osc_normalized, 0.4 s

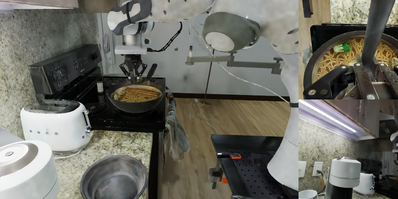R 577 -361 203, -1 4 -100, 100 -4 -1, 19. Camera 462 489 491, 4 -91 -41, -100 -5 0

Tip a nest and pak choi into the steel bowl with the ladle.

[-0.002, 0.371, -0.031, -0.029, 0.003, 0.097, 1.00]
